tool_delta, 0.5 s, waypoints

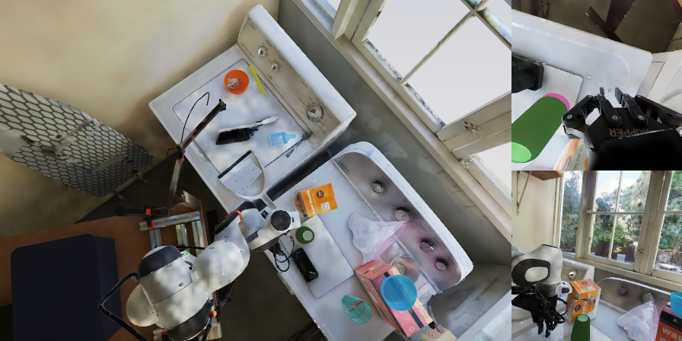R 85 1319 30, 0 100 0, -78 0 63, 29. Camera 1345, 1 98 20, 100 -1 0

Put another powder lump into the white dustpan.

R497502515500500500499
